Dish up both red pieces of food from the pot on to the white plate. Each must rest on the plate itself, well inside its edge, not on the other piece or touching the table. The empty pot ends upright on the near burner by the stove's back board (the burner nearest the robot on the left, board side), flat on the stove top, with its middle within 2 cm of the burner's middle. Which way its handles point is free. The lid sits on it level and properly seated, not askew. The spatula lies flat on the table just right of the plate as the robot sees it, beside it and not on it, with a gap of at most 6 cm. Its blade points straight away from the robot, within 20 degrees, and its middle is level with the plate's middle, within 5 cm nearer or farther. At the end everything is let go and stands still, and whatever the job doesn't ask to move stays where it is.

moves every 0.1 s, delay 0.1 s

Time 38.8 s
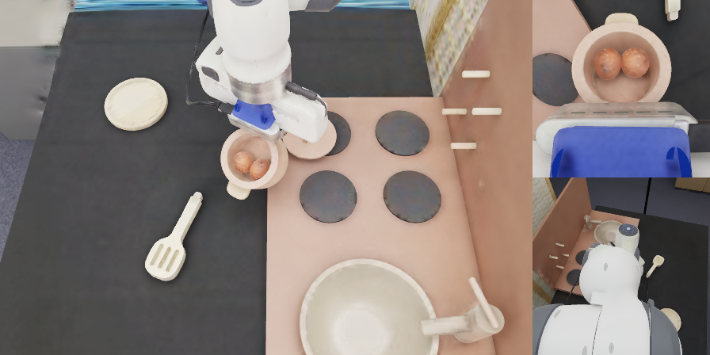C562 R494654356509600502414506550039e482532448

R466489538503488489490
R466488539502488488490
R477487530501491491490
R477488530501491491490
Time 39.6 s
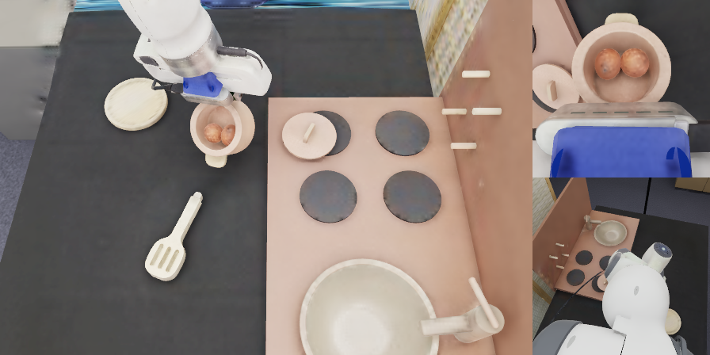C562 R475655374527596511408522532039e475528456

R474489529501490491490
R470489533502489489490
R476489526501492491490
R474489526501492491490
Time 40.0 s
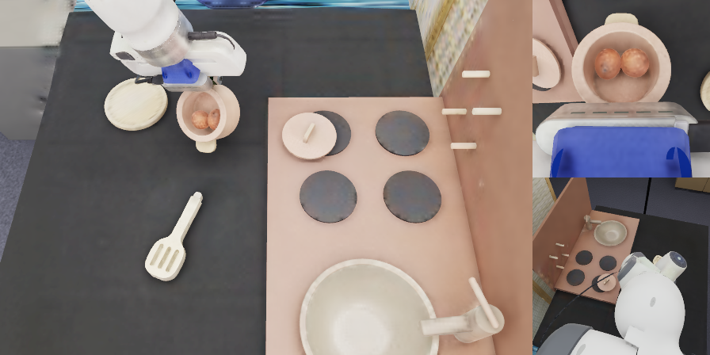C562 R467655382534593516407529524039e472527458

R474490528501491490490
R470490531501490489490
R476490525501492491490
R474490525501492491490
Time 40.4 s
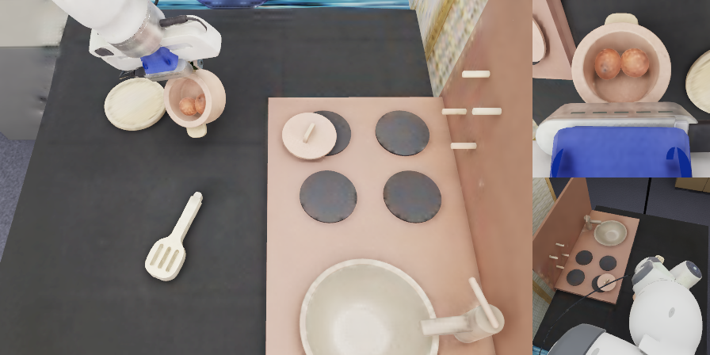C562 R458655390540589521409538515039e469527459

R473490527502491491490
R469491531502489490490
R474491525502491493490
R471493525502491493490
